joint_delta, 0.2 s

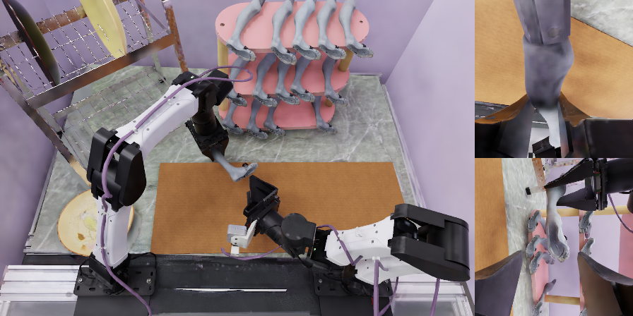R joints 72 75 10 57 27 -78, 202 -37 149, 71 69 -11, 18 -3 98, 64. L joints -33 117 108 -75 2 -61, 316 56 136, 8 -9 -99, 46 -88 12, 27. Camera -184 19 944, 52 -2 -86, 0 -100 3

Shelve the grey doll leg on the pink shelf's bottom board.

R502511510502503488501 L495516528484493520473
